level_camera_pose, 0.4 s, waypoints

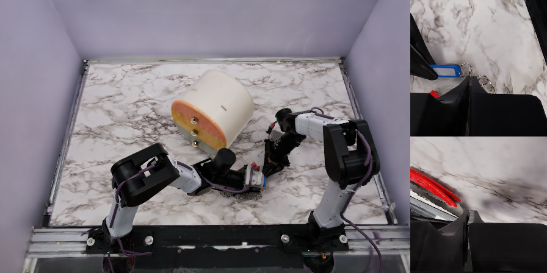R 203 941 385, -46 86 -22, 89 44 -15, 3. L 175 925 324, 93 34 -11, -14 7 -99, 4. Camera 965, 0 87 49, 100 0 0
R551735346454586478589544485003 L544731331593534489486507401004

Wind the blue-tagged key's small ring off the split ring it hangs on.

R551735346452585479587546485000 L543731331594531488486507401001
